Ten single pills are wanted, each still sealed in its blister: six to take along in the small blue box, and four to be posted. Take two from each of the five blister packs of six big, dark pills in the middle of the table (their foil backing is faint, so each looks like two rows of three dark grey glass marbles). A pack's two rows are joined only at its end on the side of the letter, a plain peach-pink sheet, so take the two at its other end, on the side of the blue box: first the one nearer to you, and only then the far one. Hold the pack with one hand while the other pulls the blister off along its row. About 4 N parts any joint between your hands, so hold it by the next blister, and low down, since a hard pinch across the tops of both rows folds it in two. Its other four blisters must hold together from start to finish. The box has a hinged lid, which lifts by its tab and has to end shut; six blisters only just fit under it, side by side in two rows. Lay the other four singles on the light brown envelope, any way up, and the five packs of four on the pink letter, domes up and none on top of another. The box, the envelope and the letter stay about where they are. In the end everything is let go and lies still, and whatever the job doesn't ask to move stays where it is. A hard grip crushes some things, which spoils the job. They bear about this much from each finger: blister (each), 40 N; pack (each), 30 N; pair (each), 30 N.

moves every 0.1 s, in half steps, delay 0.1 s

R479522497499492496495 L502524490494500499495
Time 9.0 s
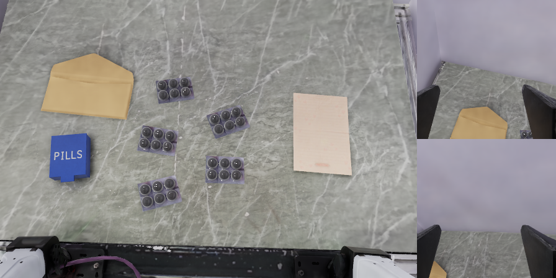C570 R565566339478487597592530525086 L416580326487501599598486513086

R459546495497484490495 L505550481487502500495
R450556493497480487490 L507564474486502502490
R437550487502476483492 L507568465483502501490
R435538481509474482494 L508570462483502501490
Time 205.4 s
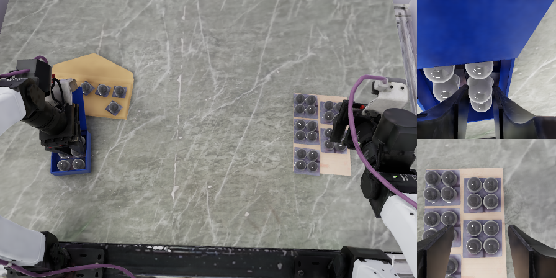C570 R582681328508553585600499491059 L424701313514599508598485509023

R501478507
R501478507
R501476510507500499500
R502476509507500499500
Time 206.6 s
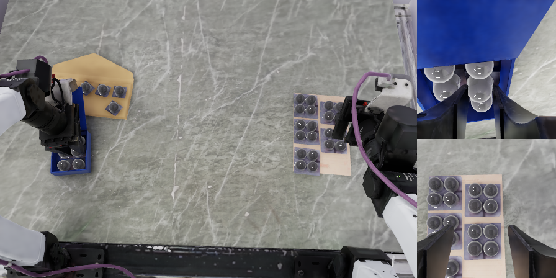C570 R582678329508551586600499491059 L424701313514599508598485509029

hold
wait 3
L498486501
L498472501
L498444504503500503500
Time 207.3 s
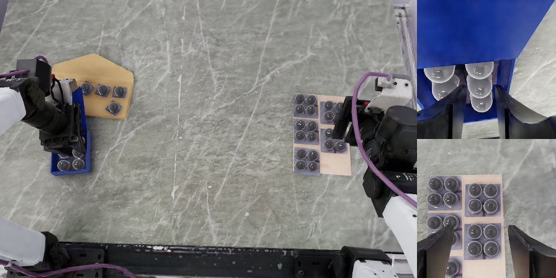C570 R582678329508551586600499491059 L424701313514599508598485509030

L499414508
L489390527510500518500
L480378538511500532500
L483412527506500529500
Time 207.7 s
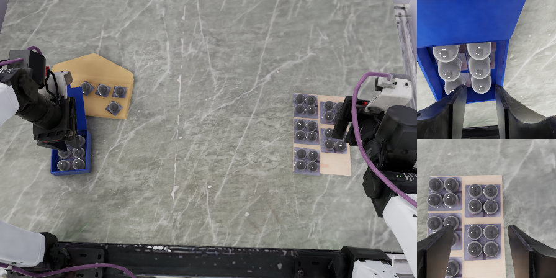C570 R582677329508551586600499491059 L423692315511599510599488509030

L490446506501498520500
L492474491498496510500
L495482491499496506500
L499482498
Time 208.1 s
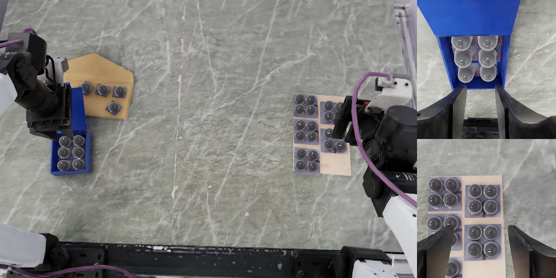C570 R582677329508551586600499491059 L422685317501599510600498508030

L500482503
L501482504
L502486506
L504488507
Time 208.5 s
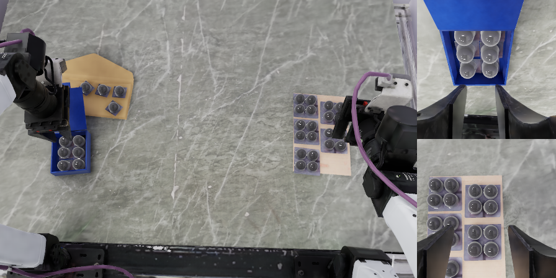C570 R582677329508551586600499491059 L421684316500599510600499510030

L504494507
L502496506
hold
hold
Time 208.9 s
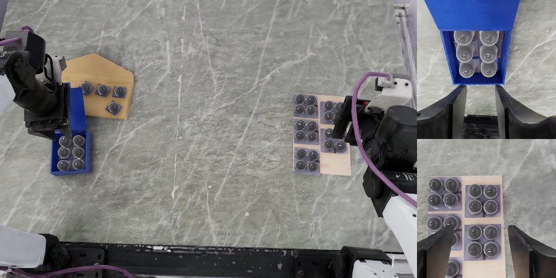C570 R582677329508551586600499491059 L422683317500599512600499509030

hold
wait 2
L497492528500502500494
L493482558500502500494
L492482562497502500488
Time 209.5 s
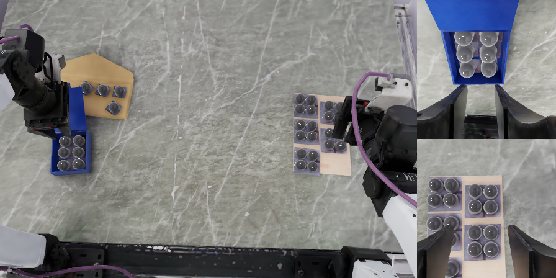C570 R582677329508551586600499491059 L422681319500599513600499509027

L490494566493502501488
L486504558489500499488
L483502564487500500491
L479502572487502500493
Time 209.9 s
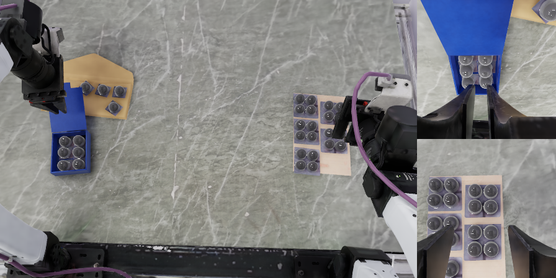C570 R582678329508551586600499491059 L422677332500599515600499509011

L478504573486502499494
L476508567483502498500
L476522565480502498500
L476534562476502499500
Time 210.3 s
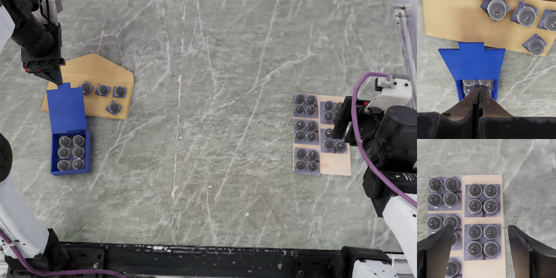C570 R582678329508551586600499491059 L420674347500599516600499510000

L480542554475504498500
L482566528475504498500
L485578497473504496500
L486570477475502498500
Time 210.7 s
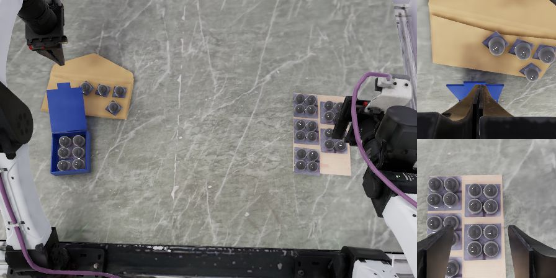C570 R582678329508551586600499491059 L419678359500599512600499510000

L489566478479502497500
L488570476479502497500
L489566478480502498500
L488568479482502497500
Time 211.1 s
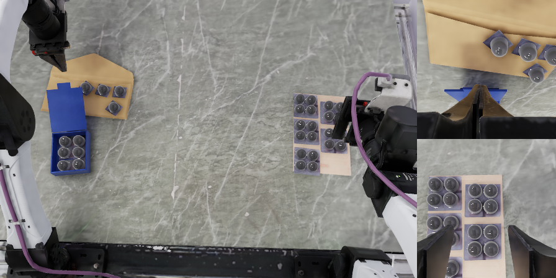C570 R582678329508551586600499491059 L418682357500600506600500510000

L489566481482502497500
L489566481482502497500
L489562483485502497500
L489564483485502497500
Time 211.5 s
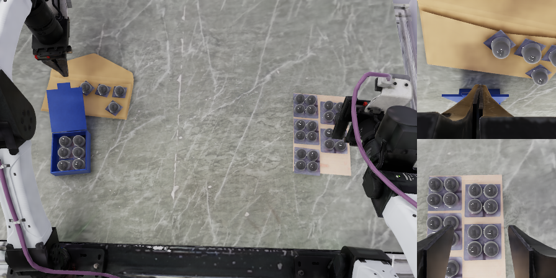C570 R582678329508551586600499491059 L418685357500600503600500510000

L489564481483502496500
L490562482483502496500
L490560482485502497500
L490554482485502497500
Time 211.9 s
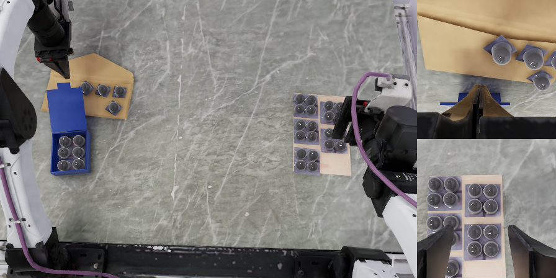C570 R582678329508551586600499491059 L418688357500600502600500510000

L490548482485502497500
L489546483487502497500
L490544485487502497500
L490540485487502497500
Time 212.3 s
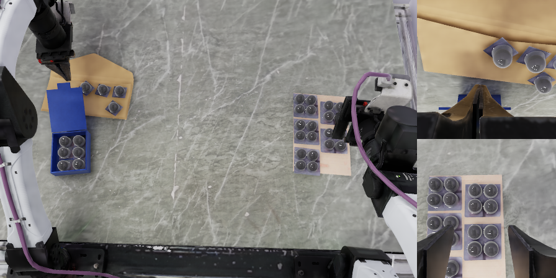C570 R582678329508551586600499491059 L418689356500600501600500510000

L490536485489502496500
L494526487492502496500
L499512493
L504498502
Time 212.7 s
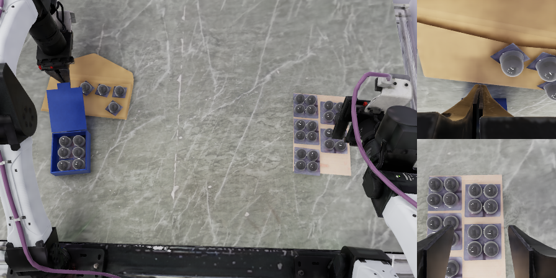C570 R582678329508551586600499491059 L416694354500600495600500509000

L507496505
L505496503
L504496505
L503496503
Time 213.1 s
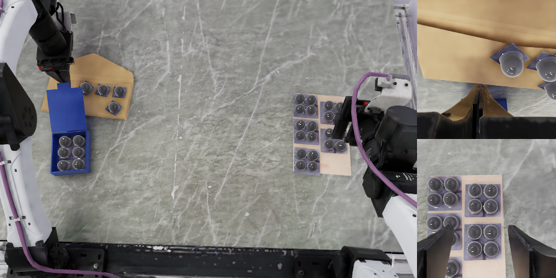C570 R582678329508551586600499491059 L417695354501600495600499509000

L501496502
L500496503
L498496501
L500496503
L500496503
L501488494
L501478486
L500466479
L503452472
L501432467
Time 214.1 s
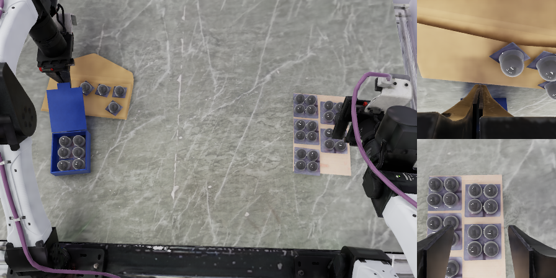C570 R582678329508551586600499491059 L417695353502600494600499509000

L502418462507500502500
L505412446507498502500
L504414434
L505420422504500502500
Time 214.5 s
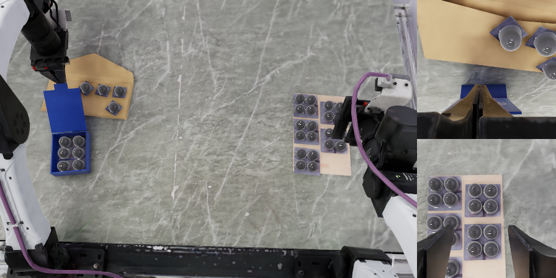C570 R582678329508551586600499491059 L417686350502600498600499509000

L508428415504500502500
L510444403
L512454402
L509470430
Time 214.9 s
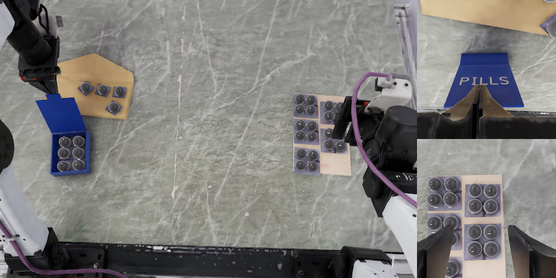C570 R582678329508551586600499491059 L417677337501600499600499509000

L512482433
L513494434
L514510418
L513512416
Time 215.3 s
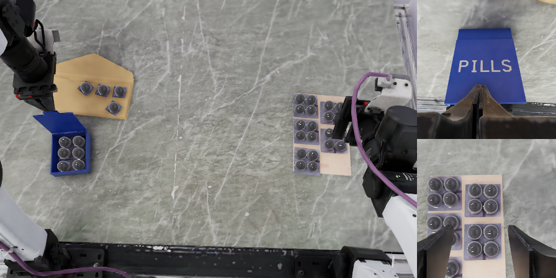C570 R582678329508551586600499491059 L418676326501600498600499508000

L512522427507498502500
L513532434507498502500
L512546446507498502500
L510552453507498502500
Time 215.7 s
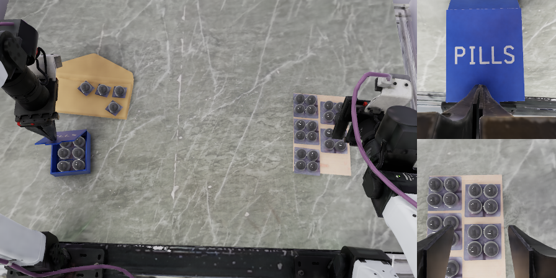C570 R582678329508551586600499491059 L420679314501600498600499508000

L507556465507498502500
L508552475507498502500
L507536489510498502500
L506532495510498502500
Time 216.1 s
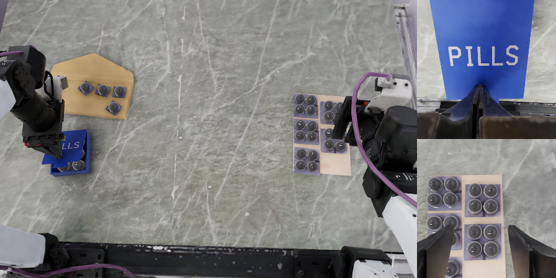C570 R582678329508551586600499491059 L420688307502600497600499508000

L505528496510498502500
L505528496507498502500
L503520495
L505516496
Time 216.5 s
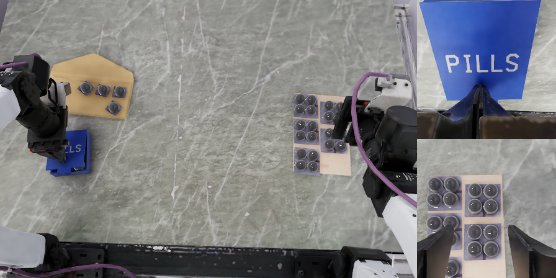C570 R582678329508551586600499491059 L420693306502600500600498508000

L503518495
L504522492
L505518491
L504518492
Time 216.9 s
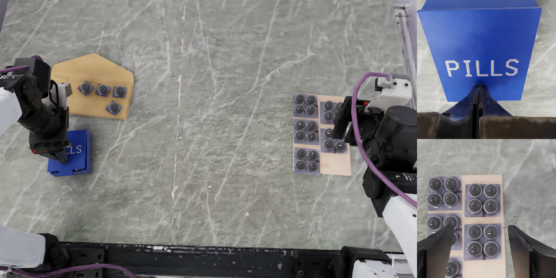C570 R582678329508551586600499491059 L421694307502600501600498508000

L504520492
L504520489
L504518489
L504514489
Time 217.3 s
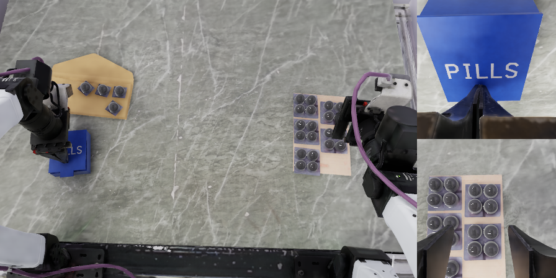C570 R582678329508551586600499491059 L421696307502600502600498508000

L504512489
L504512486
L504512486
L503510487
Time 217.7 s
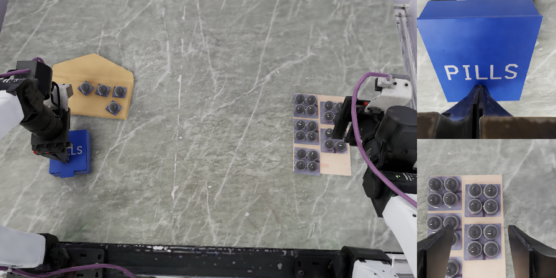C570 R582678329508551586600499491059 L421696307502600503600498508000

L501506494
hold
hold
L500480497
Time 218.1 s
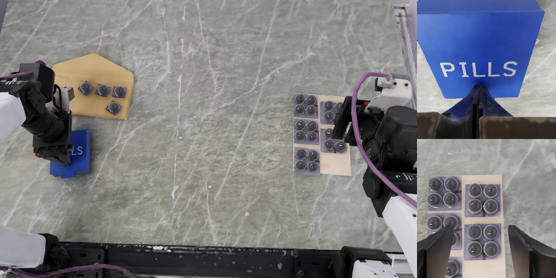C570 R582678329508551586600499491059 L421697306501600502600498509000

L500456497
L499420496513500503500
L499386498528500503500
L498358501545500504540
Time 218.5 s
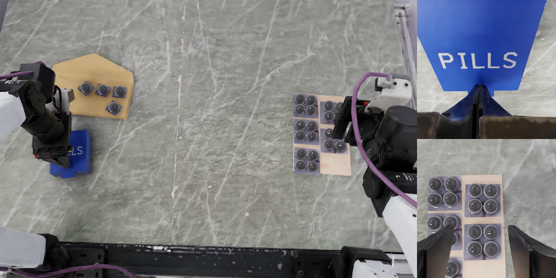C570 R582678329508551586600499491059 L422694304501600500600499509000

L497348500554500505540
L497390497536500506540
L496434498519498505522
L496470501505498503518
